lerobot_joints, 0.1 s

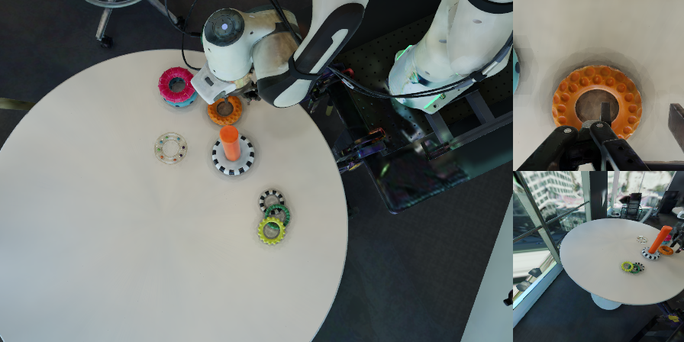R joints -32 11 15 -142 -6 152 -72, 449 -134 56, -3 -1 -100, -87 49 2, 50. Camera 568 238 1066, -8 -18 -98, -91 41 0
{"j1.pos": -32.1, "j2.pos": 11.2, "j3.pos": 14.8, "j4.pos": -142.2, "j5.pos": -5.7, "j6.pos": 151.6, "j7.pos": -71.9, "grip.pos": 57}

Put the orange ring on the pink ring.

{"j1.pos": -32.0, "j2.pos": 11.1, "j3.pos": 15.5, "j4.pos": -142.5, "j5.pos": -4.3, "j6.pos": 153.0, "j7.pos": -72.0, "grip.pos": 57}
